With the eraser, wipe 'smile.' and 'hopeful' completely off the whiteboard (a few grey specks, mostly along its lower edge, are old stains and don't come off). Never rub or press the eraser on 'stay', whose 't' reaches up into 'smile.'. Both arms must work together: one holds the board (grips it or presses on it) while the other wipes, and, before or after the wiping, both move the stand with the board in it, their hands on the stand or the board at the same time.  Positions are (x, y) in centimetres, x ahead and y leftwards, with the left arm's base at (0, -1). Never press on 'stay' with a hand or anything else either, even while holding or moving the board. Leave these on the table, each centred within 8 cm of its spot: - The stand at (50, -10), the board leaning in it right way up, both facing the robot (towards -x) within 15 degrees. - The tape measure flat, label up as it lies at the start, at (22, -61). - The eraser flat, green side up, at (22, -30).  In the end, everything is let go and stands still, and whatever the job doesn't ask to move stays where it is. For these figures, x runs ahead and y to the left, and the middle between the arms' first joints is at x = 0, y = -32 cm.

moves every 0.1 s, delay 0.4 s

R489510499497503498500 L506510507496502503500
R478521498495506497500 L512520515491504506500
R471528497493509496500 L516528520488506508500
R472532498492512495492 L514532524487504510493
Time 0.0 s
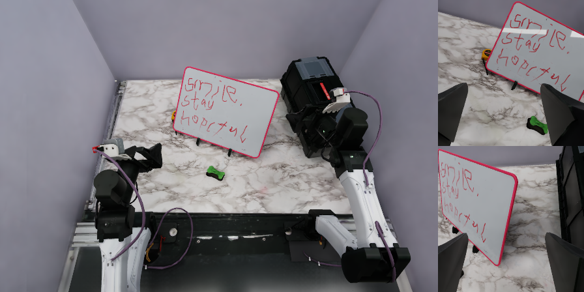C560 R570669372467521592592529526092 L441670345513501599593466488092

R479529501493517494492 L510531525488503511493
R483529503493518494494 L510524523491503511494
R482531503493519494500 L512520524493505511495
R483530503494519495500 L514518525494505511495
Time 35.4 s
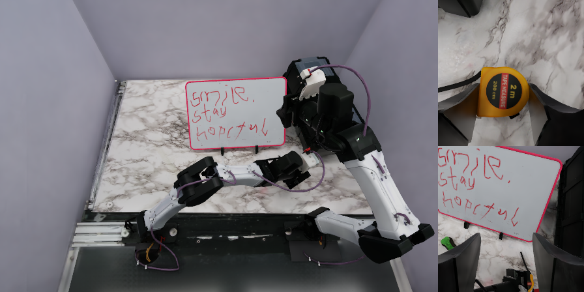C560 R554652366469540586594499534060 L579733344576556534539502408058

L517487504502501493490
L515489504502501494490
L513492504502501495490
L512495503501501495490
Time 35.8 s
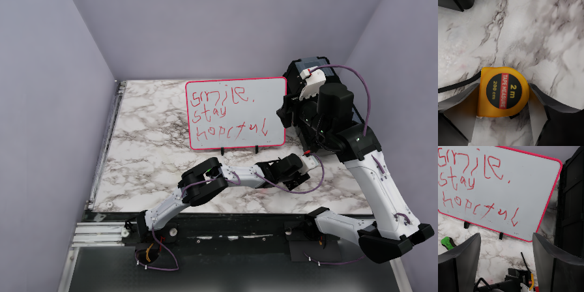C560 R554652366469540586594499534060 L580738344575556534539502408058

L512497503501501496490
L509497502501501497490
L507497502
L505497501
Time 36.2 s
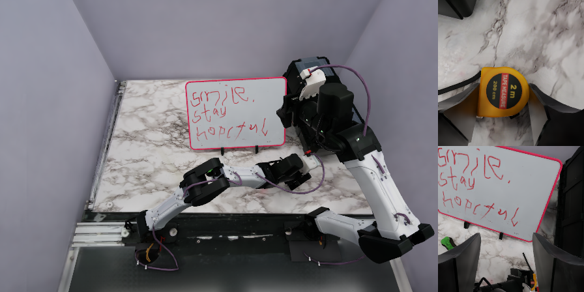C560 R554652366469540586594499534060 L582738345577554534539502408058

L505497501
L505497501
L505497501
L504497501
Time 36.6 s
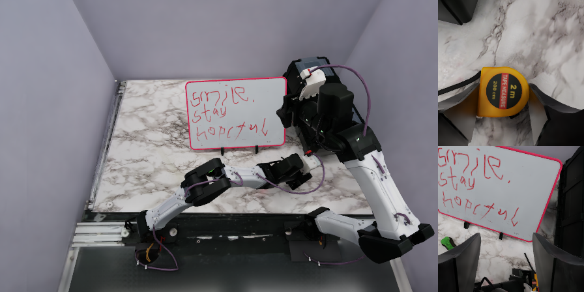C560 R554652366469540586594499534060 L584738345579552534539501408058

L503497501
L501497500
L500497500
L500497500
L500498500
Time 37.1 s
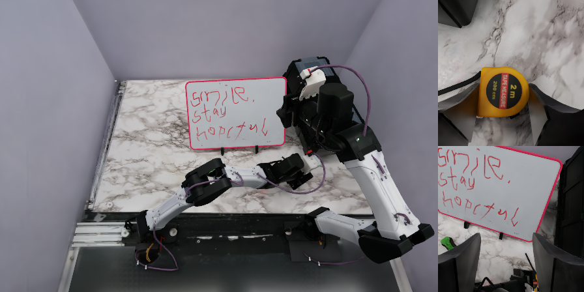C560 R554652366469540586594499534060 L585738345579551534539501408058

L500497500
L500498500
L500497501
L500497501
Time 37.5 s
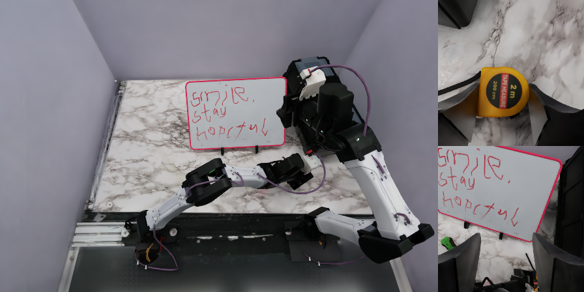C560 R554652366469540586594499534060 L585738345579551534539501408058

L500497501
L500498501
L500498500
L500498500
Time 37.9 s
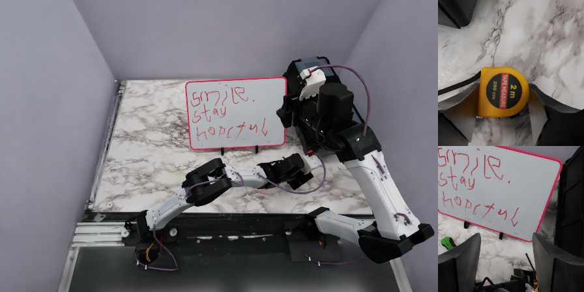C560 R554652366469540586594499534060 L585738345579551534539501408058

hold
L500498501
L500498501
L500498501
hold
L500498500500500500519
L500498500500500500519
L500498500500500500519
L500498500
L500498500
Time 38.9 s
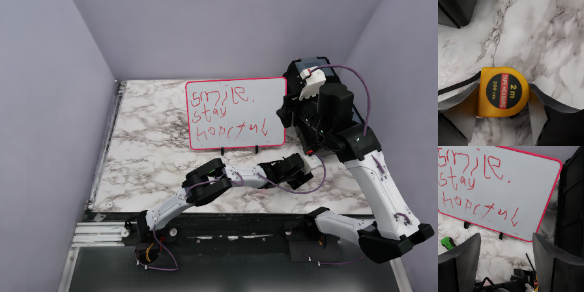C560 R554652366469540586594499534060 L585738345579551534539501408058

L500498500
L500498500
L495484498
L490470496
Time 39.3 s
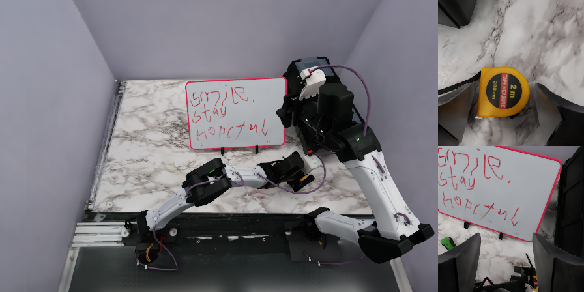C560 R554652366469540586594499534060 L585739345579552533538501408076

L488463495
L481453495500498499500
L474453496499496499500
L475472497498496501500
L467490503496490504500
L459506508493484506500
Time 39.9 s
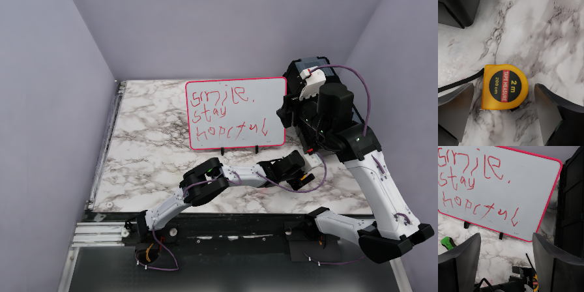C560 R554652366469540586594499534060 L584733345579552534539501408076

L459516508492484507500
R511502494497505501500 L454513514492480507500
R522504488493510501500 L452506519492478505500
R525505486493512501500 L456503518494479504500
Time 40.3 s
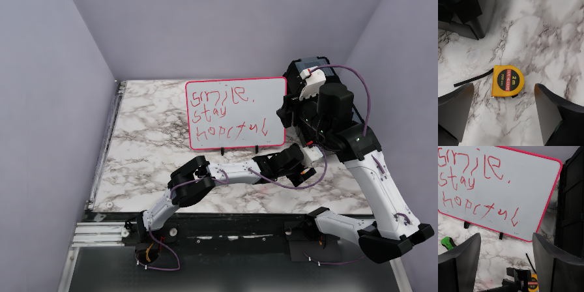C560 R554652366469540586594499534060 L579720344580549535540501408076

R526514488492511503500 L453502519493478503494
R525521492492509505500 L451503518493477504494
R520523495493507505500 L455507514493479504500
R512535499491502505500 L453508516493478505500
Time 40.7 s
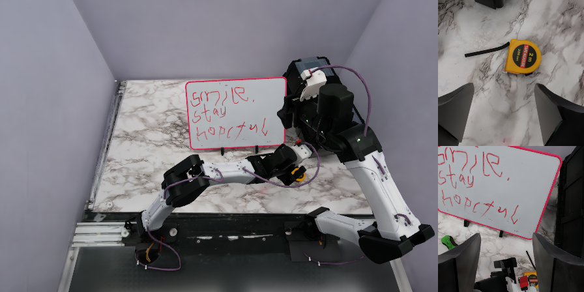C560 R556653365471542586595500532060 L568723346570558542552498415076

R504541503491498507500 L453509515493478505500
R502541505492497507500 L453510514493479505500
R500539508495497508500 L451509514493478506500
R495535509498496509500 L450508514494478506500
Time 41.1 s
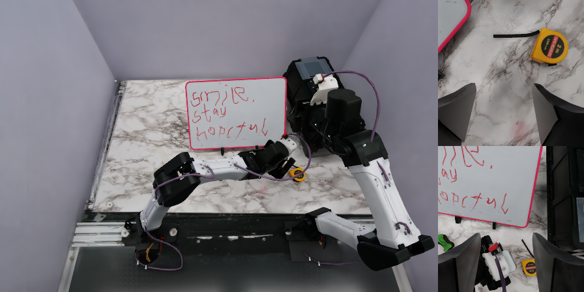C560 R564658363479546586598504521060 L558722351561562550566495425071

R494533510499496509500 L451508513494478506500
R491533511500497507500 L448510513493478506495
R489533513502498506500 L446510514493477506495
R488531513502499505500 L448511512493478506500
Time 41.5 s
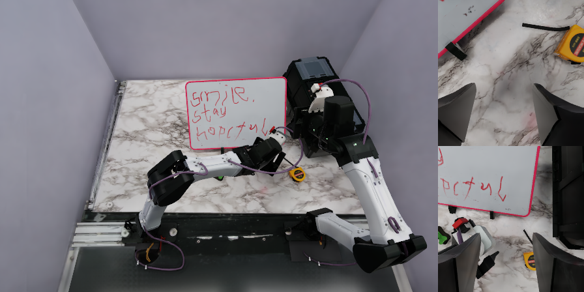C560 R566673364477555581597511521060 L548723355550567555577494437071

R484532512504501503500 L447511512493478507500
R480530512505502502500 L447510511493478507500
R479531512506504500500 L449511509494479507500
R481532513506507499500 L448510509494478507500
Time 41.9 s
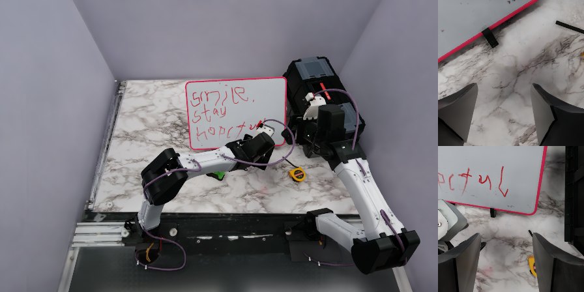C560 R565687366473556578596516521060 L537723360539571558587493451066

R481530515508510497500 L447509509494478507500
R481529515509511497500 L448509508494478508500
R481529515509512496500 L447509509494478508494
R483528515510514496500 L448508508494478508494
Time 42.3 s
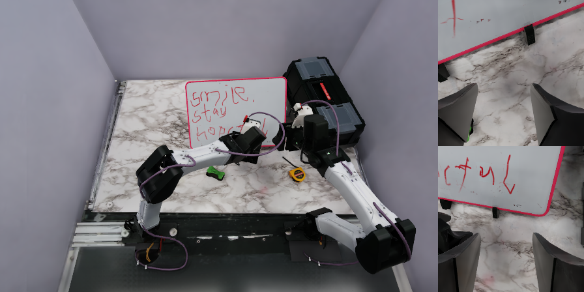C560 R559699367472556578596516523060 L526724364526576559594494467066

R485525515510514496500 L451506508494480507500
R491515513509512498500 L461503506496484506500
R494510512509512499500 L474500503498488505500
R495506511509511499500 L484498500500492503500
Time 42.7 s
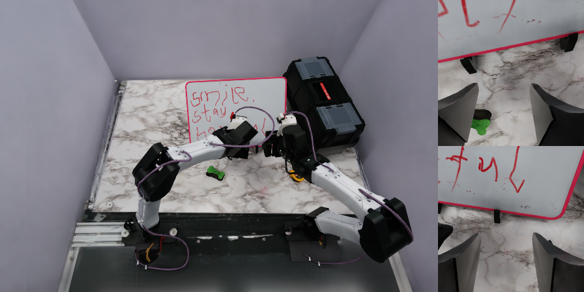C560 R552710368478555581597510520060 L516725368514580558598496481065

R493510508507509499500 L490497500501494503500
R495513505505508498500 L490498500502495503500
R498510505504507499500 L490498500502495503500
R499507504504506499500 L491498501502496503500
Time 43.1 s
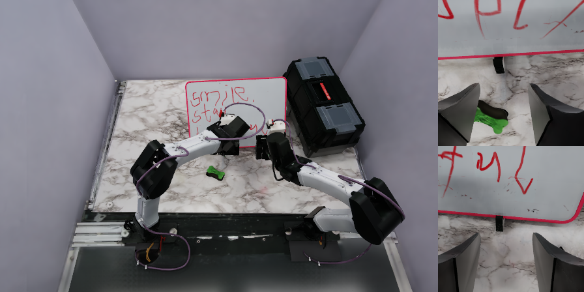C560 R547719371488550586599503512060 L506727370503584554600500495061

R499507503504505499500 L492498500502496502500
R499508502503505499500 L494499500501498502500
R499510501502505499500 L496499500
R499509501502505499500 L497501499
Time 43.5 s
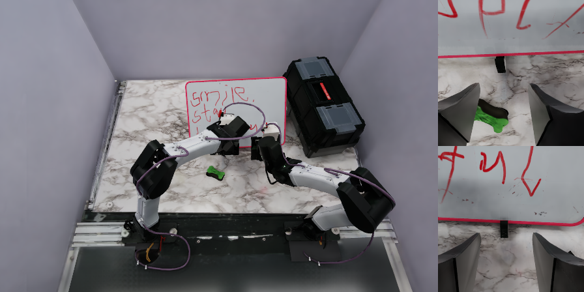C560 R544722372493547588600500508060 L505727370501584554600500497061

R500506500501504499500 L499502499
R502504500501503499500 L499502499
R503502500 L500502499
R503502500 L500502499
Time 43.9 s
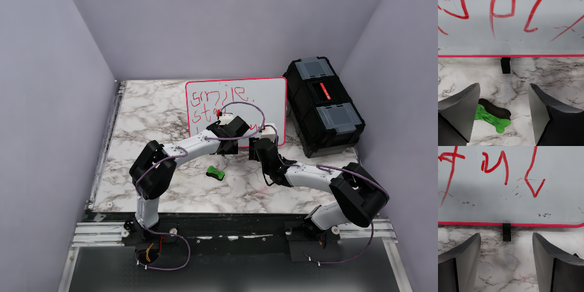C560 R542724373495545589600499506060 L504726370499583556600502500061

R503503499 L500502499
R503503499 L500502499
R503503498 L500502499
R502503498 L500502499
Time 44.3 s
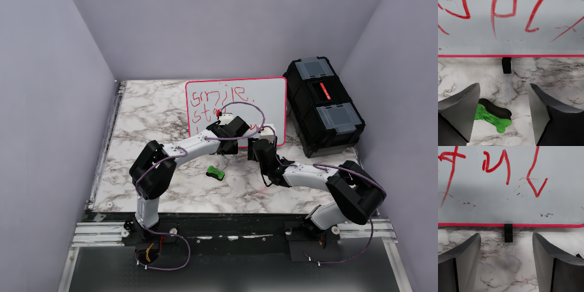C560 R542725373496544590600499505060 L504726370498583556600502500061

R501503498 L500502499
R501502499 L500502499
L500502499
L500502499
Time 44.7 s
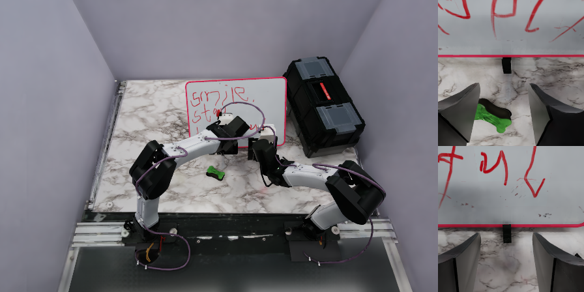C560 R542725373498544590600498503060 L504726370498583556600502500061

L500502499
L500502499
hold
hold
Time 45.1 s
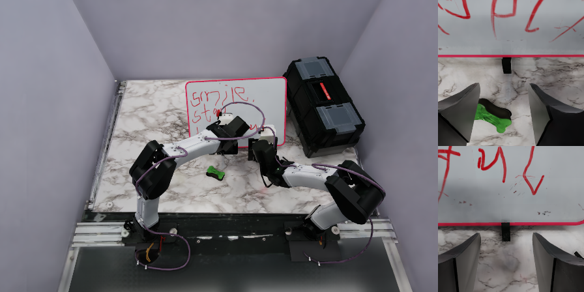C560 R543725373498544590600498503060 L504726370498583556600502500061

R500506502 L500508501
R500513503 L500515503
R500518504 L500519505
R501518505 L502520508501499498500
R500512507 L503519510
R499504507502500502500 L503517510
R499502507502500502500 L503517509
R500502506 L503517509
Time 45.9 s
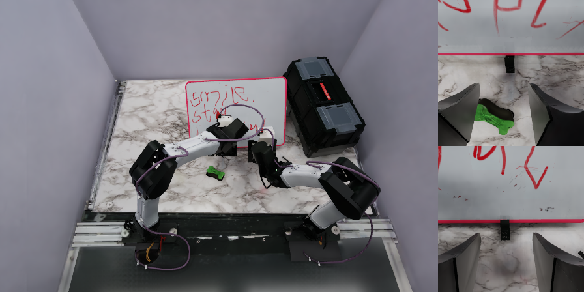C560 R543729372499545589600497503060 L502728369497584555600503500061

R501505505 L502519508
R502508505 L501520508
R502508505 L501520507
R502505505 L501516506
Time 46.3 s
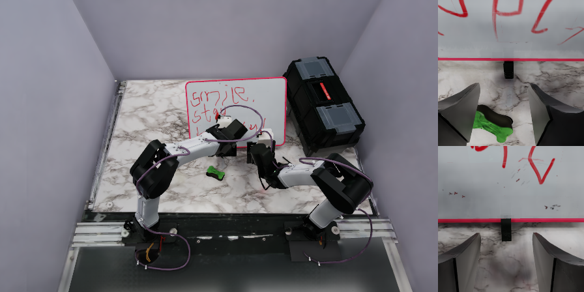C560 R542733373499545590600497503060 L503731371498583556600502501061

R501501504 L502513506
R501498504 L502511505
R501499504 L502511505
R501499503 L501511504
